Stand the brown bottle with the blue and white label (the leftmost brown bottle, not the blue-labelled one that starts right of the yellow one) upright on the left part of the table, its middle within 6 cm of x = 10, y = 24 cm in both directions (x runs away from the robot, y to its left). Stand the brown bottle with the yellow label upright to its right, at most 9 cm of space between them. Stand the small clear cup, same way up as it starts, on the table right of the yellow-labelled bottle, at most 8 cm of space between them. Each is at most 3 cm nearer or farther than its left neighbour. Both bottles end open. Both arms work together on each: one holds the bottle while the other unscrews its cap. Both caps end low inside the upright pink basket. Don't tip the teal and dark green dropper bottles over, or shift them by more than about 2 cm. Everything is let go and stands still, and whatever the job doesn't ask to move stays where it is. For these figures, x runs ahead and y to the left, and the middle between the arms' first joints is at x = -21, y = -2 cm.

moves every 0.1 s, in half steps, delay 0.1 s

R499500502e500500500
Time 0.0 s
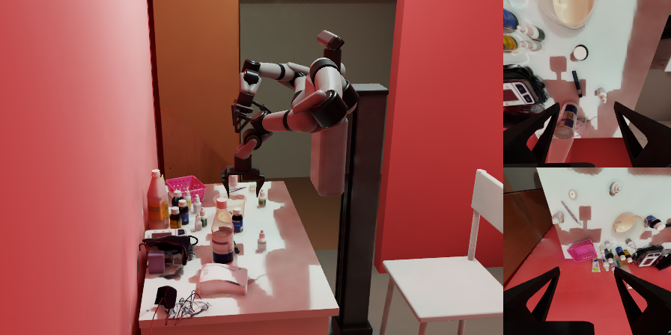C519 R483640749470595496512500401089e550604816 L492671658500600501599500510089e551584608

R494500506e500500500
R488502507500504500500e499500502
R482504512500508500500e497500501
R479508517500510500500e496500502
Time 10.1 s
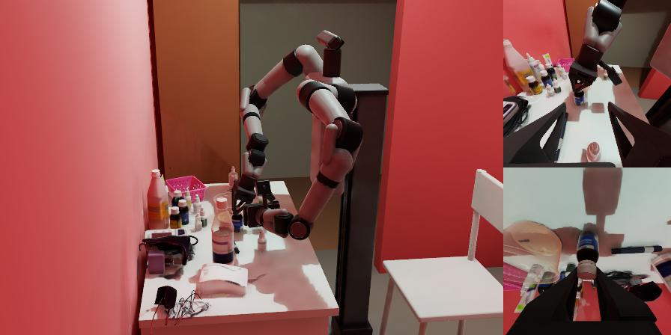C519 R484693677461592493518500402027e501614766 L502676651473516595596500528068e562602604

R505502496500498500489
R506502499500498500489
R504490498
R504480498
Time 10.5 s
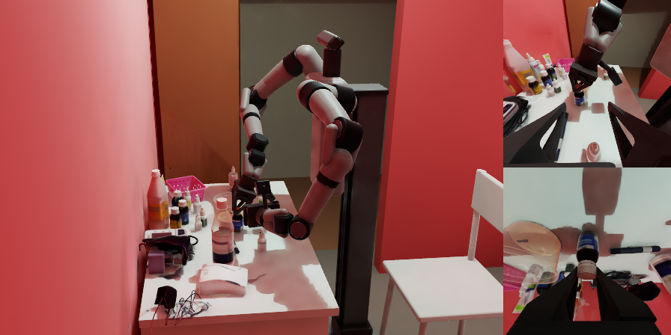C519 R484693676461592493518500402027e501613766 L502676651473516595596500528068e562602604

R506456499
R507434500
R507422504 L498500506500502500500
R514424507501498503490 L496500514500504500500
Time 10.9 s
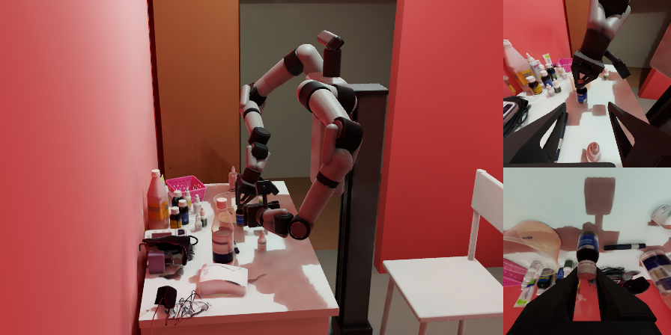C519 R487685675463592491520499402027e500610767 L502676651473516595596500527068e562602604

R518444509 L496500514
R516446508 L491498528503508499500
R516450508502500501490e496454507 L489498538503510499500
R518452505e496452502 L487494542502510501500
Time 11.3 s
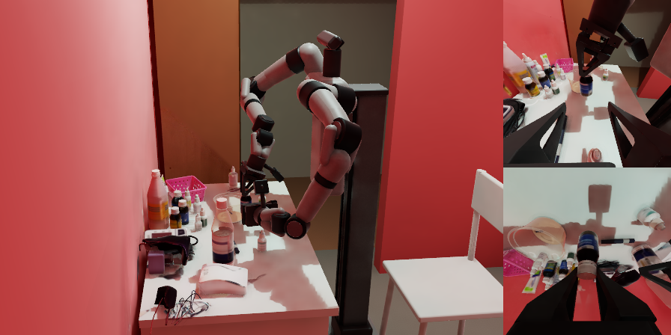C519 R492674676463592491522499403027e500605769 L500677654476516596597500525068e561603604

R507464504 L490494537500510500500
R508480505 L490498530500508500500
R505488508502500501490 L493498526502506501500
R501488506e499470497 L493498522502504501500
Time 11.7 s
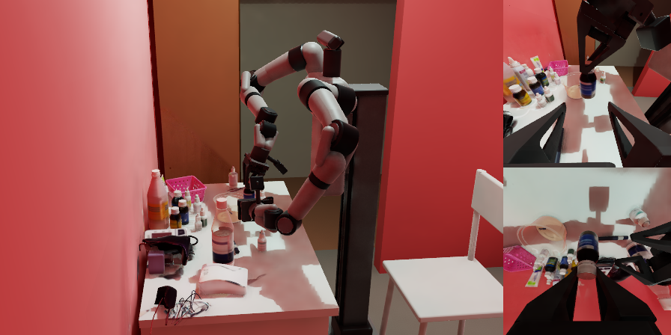C519 R494668676462592490523499403027e499599769 L499677661482516597598500518068e559604605

R502490504e498468496 L494496517500504500500
R499490502 L493496514
R498492499 L494496513500504500500
R501494498 L495498511
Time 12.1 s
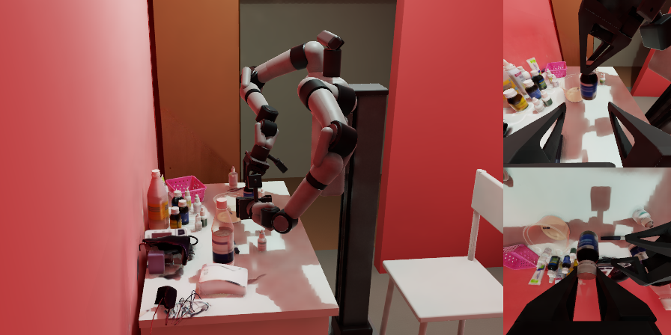C519 R494668678462592492523501403027e499595769 L498676664484516598599500516068e558605605

R501494498e499478494 L497498512
R499494497e499476494 L498498513500504500500
R497494498 L496498509
L497496505
